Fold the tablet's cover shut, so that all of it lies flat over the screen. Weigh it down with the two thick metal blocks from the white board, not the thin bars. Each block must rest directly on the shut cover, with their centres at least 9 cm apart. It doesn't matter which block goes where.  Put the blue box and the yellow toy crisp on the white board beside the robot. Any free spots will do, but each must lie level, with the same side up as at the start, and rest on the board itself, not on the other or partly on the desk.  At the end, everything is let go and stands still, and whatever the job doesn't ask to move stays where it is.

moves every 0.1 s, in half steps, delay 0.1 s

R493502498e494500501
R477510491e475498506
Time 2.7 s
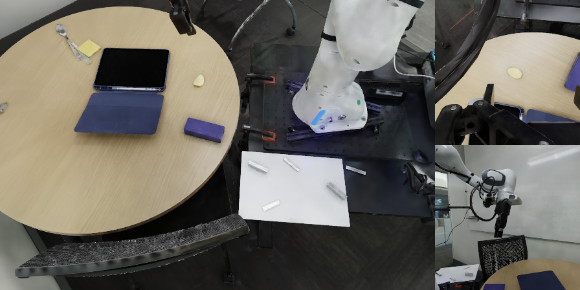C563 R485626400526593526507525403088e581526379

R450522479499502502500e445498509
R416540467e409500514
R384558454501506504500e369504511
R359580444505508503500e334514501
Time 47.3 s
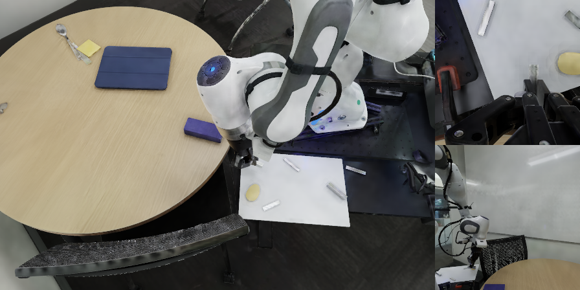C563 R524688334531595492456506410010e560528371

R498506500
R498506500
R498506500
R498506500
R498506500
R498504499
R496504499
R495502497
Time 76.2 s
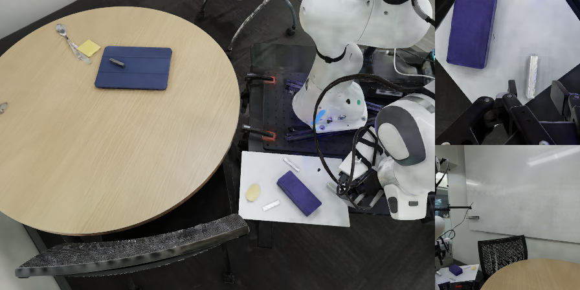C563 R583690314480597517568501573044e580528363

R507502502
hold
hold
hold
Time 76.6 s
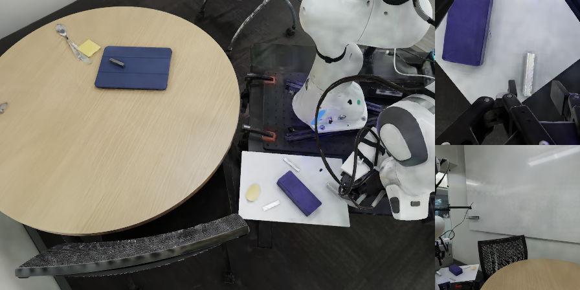C563 R584690314481597518568500573044e580528362

hold
R496498501
R496498501
R496498501
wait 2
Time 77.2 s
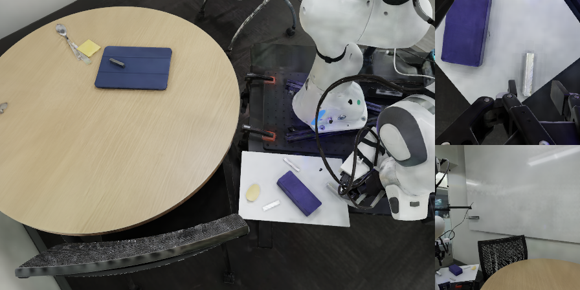C563 R584690315481597518569500572044e580528362

hold
R493518506500504500500
R490538511500508500500
R489550513500508500500
R489560515500508498500
R495556512499506496500
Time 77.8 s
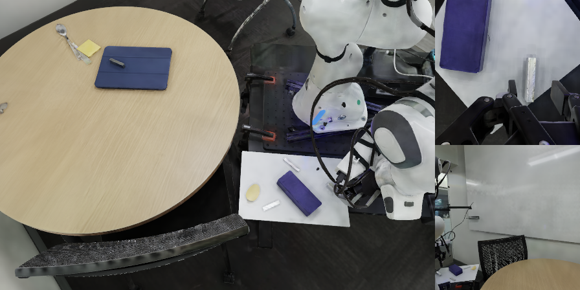C563 R583693316480596518570501571044e578529358

R496548507
R500534500500504498492
R501522496500502498492
R502514493498500500486
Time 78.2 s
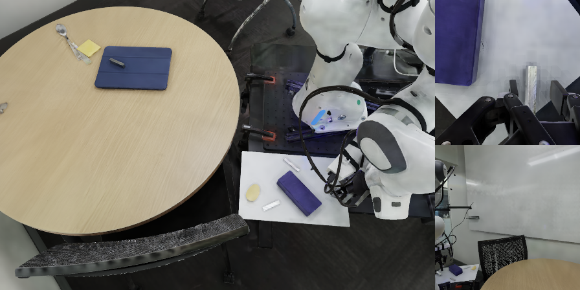C563 R582699318482596520572499569036e574532350

R501510494496500501492
R499508496496500501486
R500506498498500500493
R502504500498500499474
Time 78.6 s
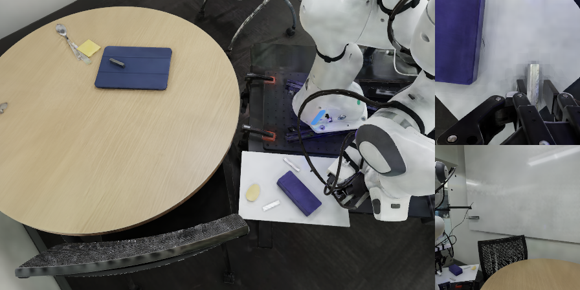C563 R582700317482596519572499569023e574533349

R504502499498500500480
R504500499498500500483
R502498501500500500490
R505488497500500500491
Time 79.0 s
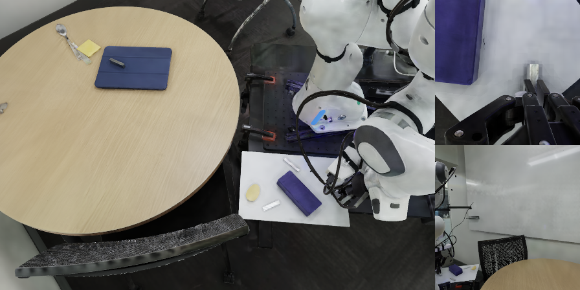C563 R582700317482597519572500569010e574533348

R506478492500500500491
R514442480
R519406469
R508410473
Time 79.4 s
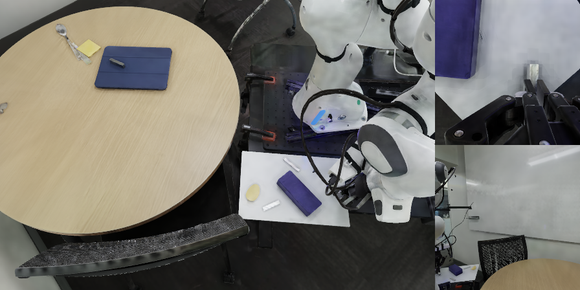C563 R584698315484597519573498568010e575532350

R494428485499496504491
R486456501499496504491
R487478513
R491488521
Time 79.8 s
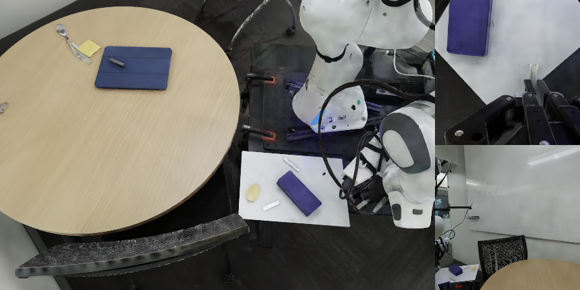C563 R586690310483597517573501569010e579529360

R491490521
R491488514
R491488506
R494492501
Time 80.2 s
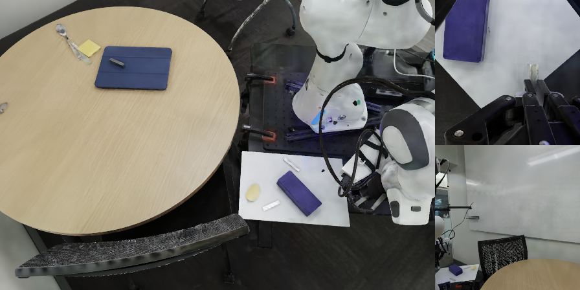C563 R585689313483597519572499569010e580528362

R496496499
hold
hold
hold
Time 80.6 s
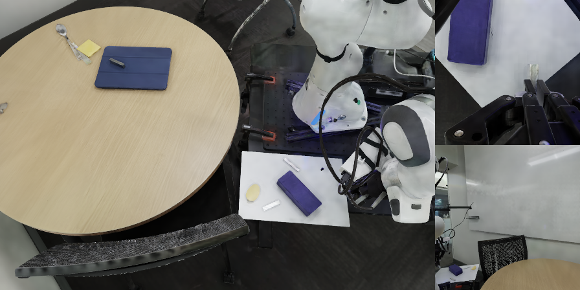C563 R584688313482597518572500569010e580528364

R504504499
R504504499
R504504499
R504504499
R504504499
R504504499
R473500500502506500491
R443498504500512500491
R417496504500516500491
R399496508500518500491
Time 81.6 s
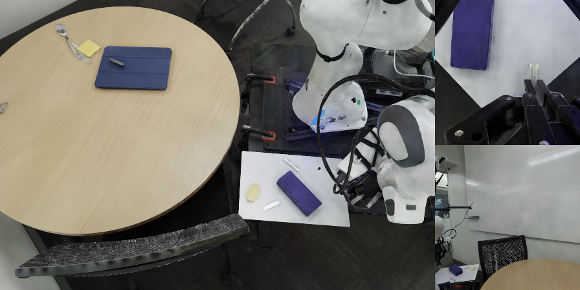C563 R580688313483597520575499566010e579528364

R394494511500518500491
R392494512498516500491
R392494514497516503491
R393492516495514505491
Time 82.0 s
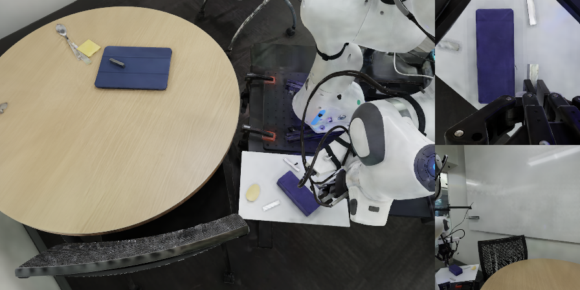C563 R567688314487596523581497558010e576528364

R395494517495514505491
R396494519495514503491
R396494521495516503491
R398494521495516503491
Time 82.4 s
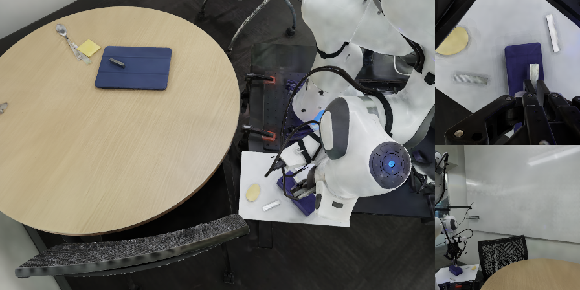C563 R550688318489596525587498549010e571528364

R398496523495514503491
R398496521497514503491
R398498521497514503491
R397500523497516503491
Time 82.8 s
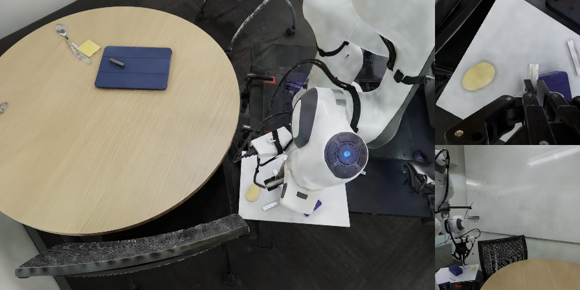C563 R538688321491596525591498541010e568528365

R397504525497516503491
R400506528499516502491
R400508530499514502491
R399510533499514502491
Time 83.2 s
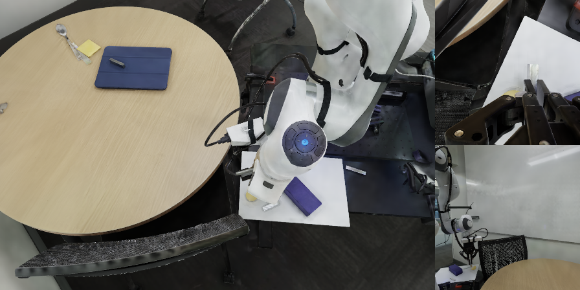C563 R523687327493597525595499530009e563528366

R399512535499514502491
R400512539499516502491
R401514543499516502491
R404512544500514502491
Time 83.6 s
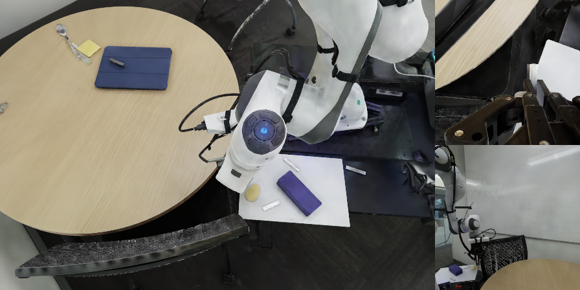C563 R512687332495597525598499522009e559529366

R403512548500514502491
R403512550500514502491
R406512554500516502491
R407514558500516502491
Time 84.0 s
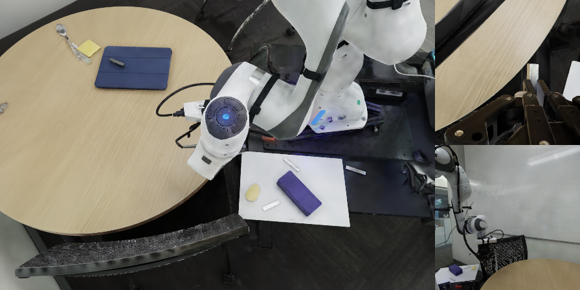C563 R498688340498597526599499512009e552531366

R410514561500516502491
R414514560500516502491
R417512563500518502491
R419512565499518502491
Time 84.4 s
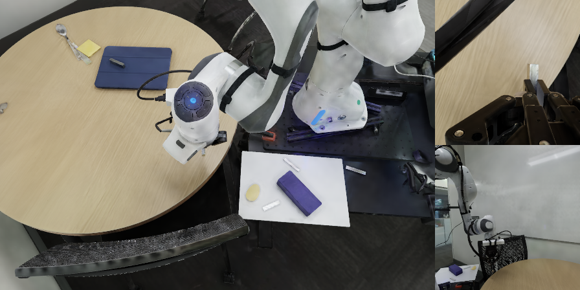C563 R486689350500596526600499503009e547532366

R420512567498518500491
R422512570498518500491
R423514574500518500491
R426514576500518502491
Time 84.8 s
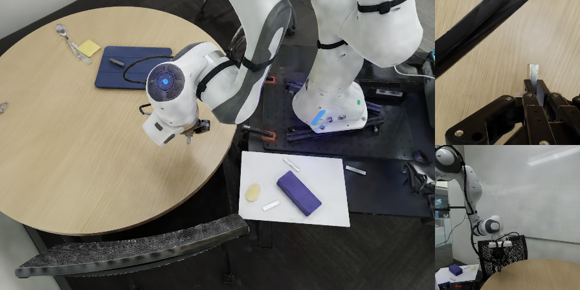C563 R476689360503597525600499493009e542534367

R428514577502518501491
R429512581502518501491
R432512583502518500491
R434512586502518500491
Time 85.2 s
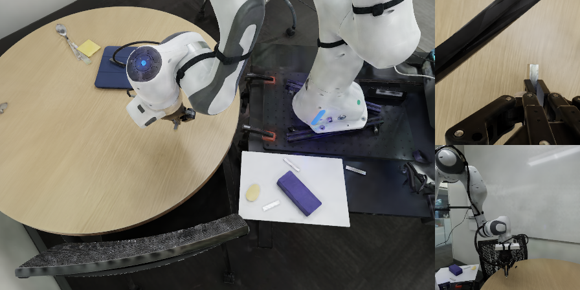C563 R468690369504597525599500484009e537536368

R437512589502520500491
R442510590502520500491
R444510592501518498491
R447510593503518497491
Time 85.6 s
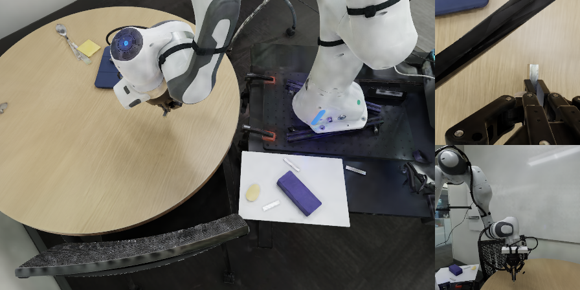C563 R460691381506597524597500474009e532539371

R449510595503518497491
R449510597504518499491
R452512598502518500491
R454512598501518498491
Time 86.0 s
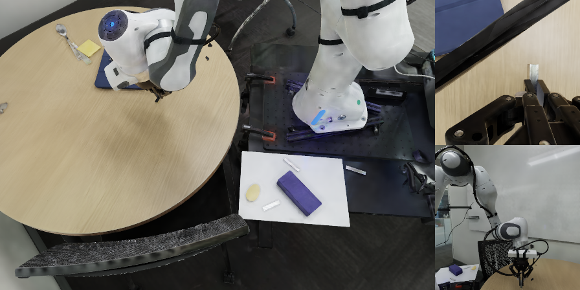C563 R453692396509597523593500464009e526543374

R456512599503520497491
R459510601503520497491
R459510601503518497491
R461512602503518497491
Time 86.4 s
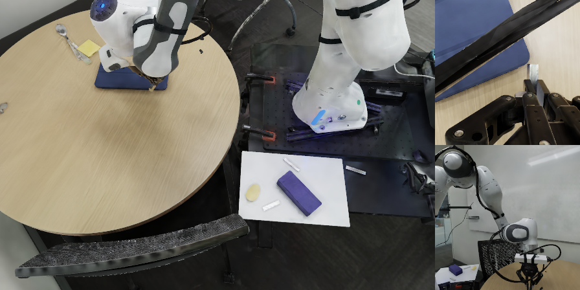C563 R448692409511597522589500455009e521546378

R463512604503518497491
R465512603501518498491
R467520603501518498491
R468526598502518500491
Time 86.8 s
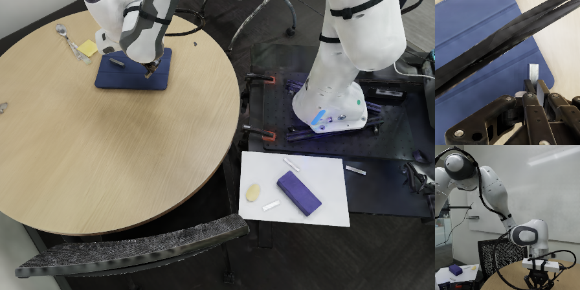C563 R444693422513597521585499447009e518549382

R472530589503516497491
R479528567503512497491
R483534547503506497491
R485536532
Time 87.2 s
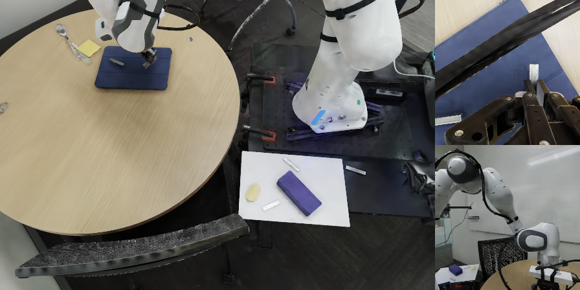C563 R441696433515597520581500441009e513554387

R489538523
R491536521
R489532523
R489524521
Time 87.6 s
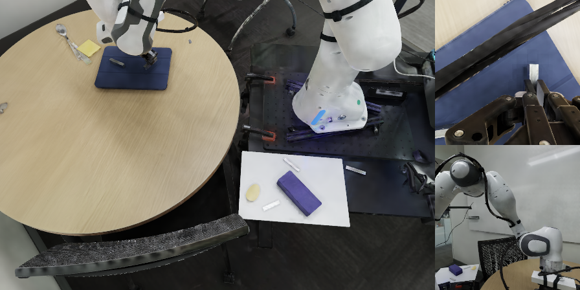C563 R441701435517597520580499440009e510558387

R488522519
R489522515
R489526513
R490528511
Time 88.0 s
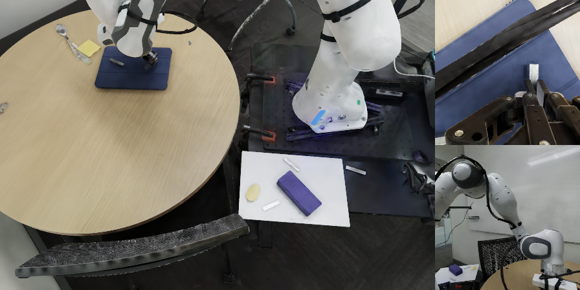C563 R441703436517596520580498440009e509560388

R491524513
R489518513
R489512513
R489508513
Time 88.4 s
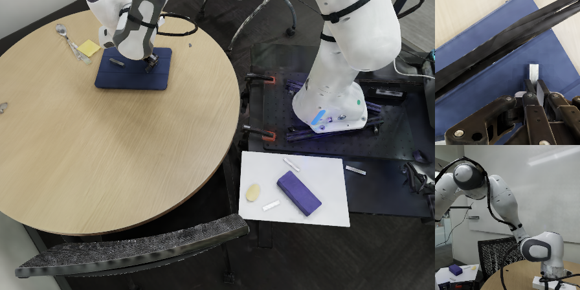C563 R441705436517596520580498440009e508561388

R490506511
R490508511
R492508510
R496506507
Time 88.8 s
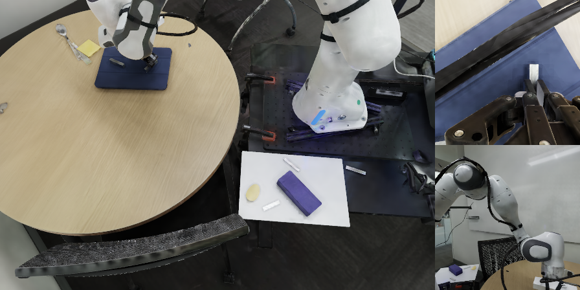C563 R440705437516597520580499440009e508562388

R497504503
R498504500
hold
R502504500
R502504500
R502504500
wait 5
R502502500500500500539
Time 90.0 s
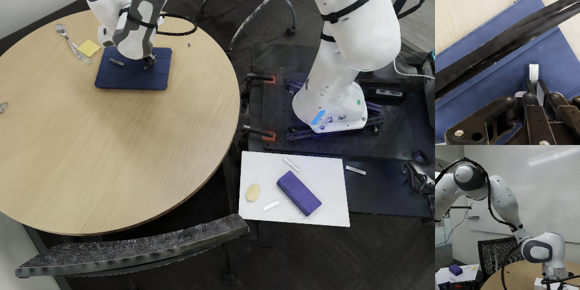C563 R439705437516597521580500440009e507562388

R502502500500500500539
R502498500500500500538
R502494500500500500535
R500462500500502500526
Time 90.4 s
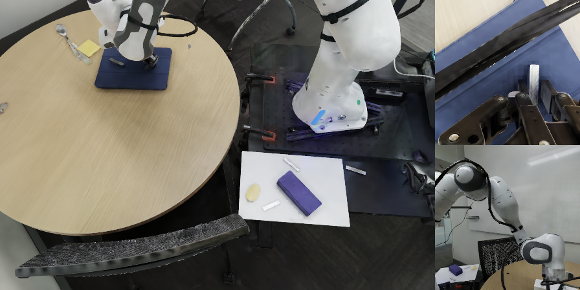C563 R440707437516597521580500440026e507563388

R498430499500502500517
R500390498500502500508
R503354497
R510334498
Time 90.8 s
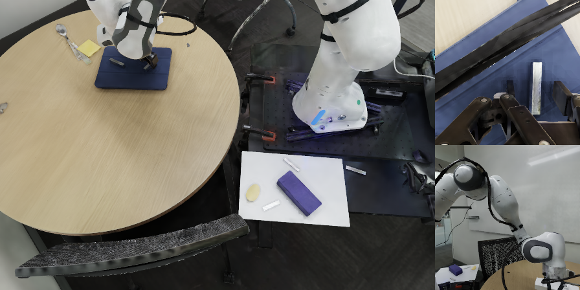C563 R438703437514597521580501440048e508561388

R516328498
R524368496
R530412497502498493500
R534450498502498493500
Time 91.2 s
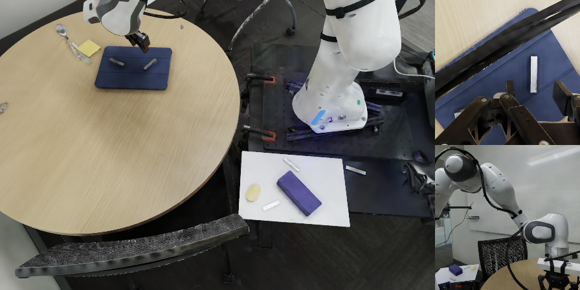C563 R435685437513597519579501439048e515552388

R535470500504498493500
R531474501504498493500
R527472502505498495500
R521470501
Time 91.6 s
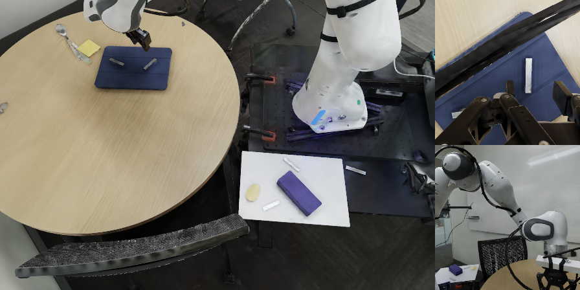C563 R437683437515597519580500440048e517550388

R516472498
R510480498
R506490499
hold
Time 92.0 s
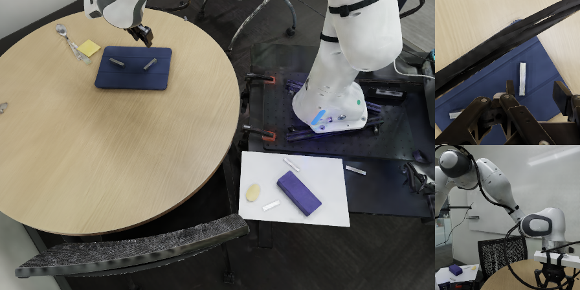C563 R439679437516597520580499441048e519548387

R499506502
R497508503
R495508503
R492506502
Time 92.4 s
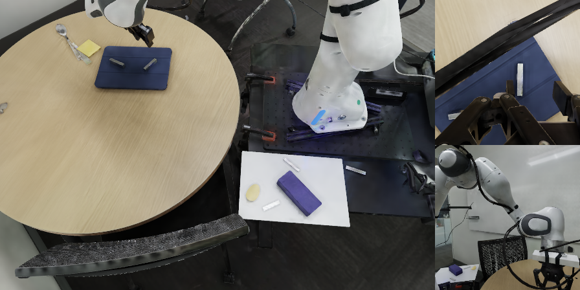C563 R440679437516597520580499440048e520547387

R492506502
R492506502
R492506502
R492506502
R492504502
R490502502
R492500502
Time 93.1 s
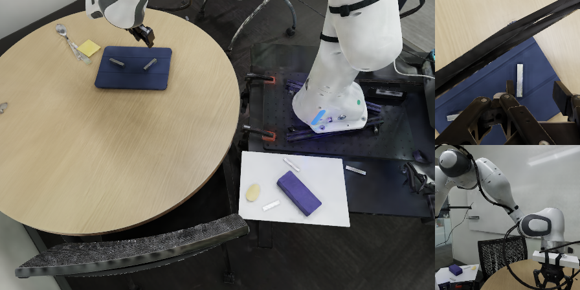C563 R440680437516597520580499440048e520548387

R494500501
hold
hold
hold
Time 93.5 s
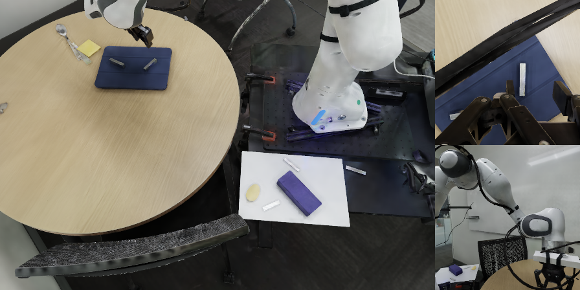C563 R439680437516597521580500440048e519548387

hold
hold
hold
hold
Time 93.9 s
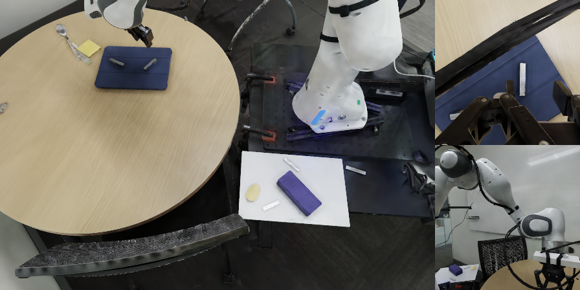C563 R439680437516597521580500440048e519548387

hold
hold
hold
hold
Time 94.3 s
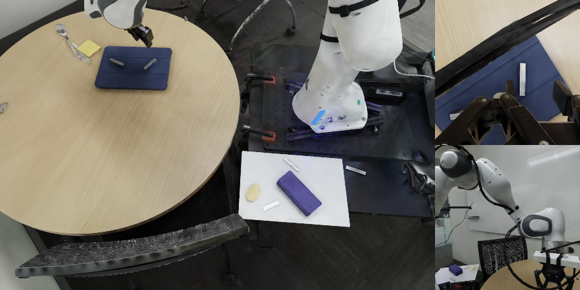C563 R439680437516597521580500440048e519548387

hold
hold
hold
hold
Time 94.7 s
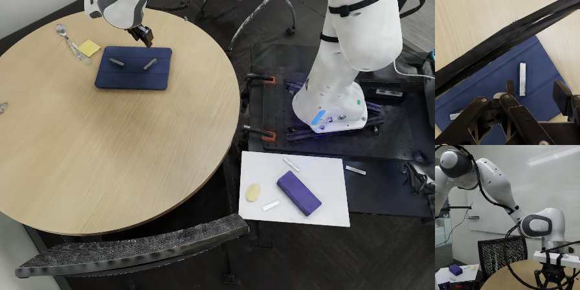C563 R439680437516597521580500440048e519548387

done
